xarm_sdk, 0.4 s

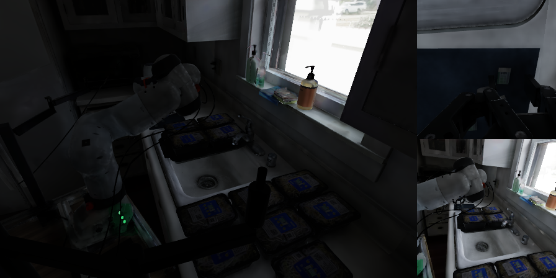R 430 469 44, 1 13 -99, -94 34 3, 39. Camera -92 -675 673, 54 66 -53, 78 -63 0
arm.set_servo_cartesian([430.3, 469.0, 44.1, 178.1, 7.0, -110.0])
arm.set_gripper_position(379)

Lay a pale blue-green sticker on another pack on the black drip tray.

arm.set_servo_cartesian([437.2, 478.2, 37.3, 179.9, 6.9, -114.0])
arm.set_gripper_position(381)
